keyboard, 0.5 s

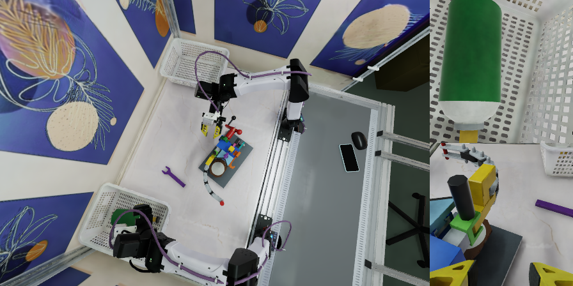R -24 654 189, -22 39 -89, -97 2 25, 31. L -324 700 -166, -63 75 19, 4 -22 98, 93. Camera 847, -1 97 23, 100 1 0

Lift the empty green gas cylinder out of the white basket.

L> a5 f7 s7 k2 j1
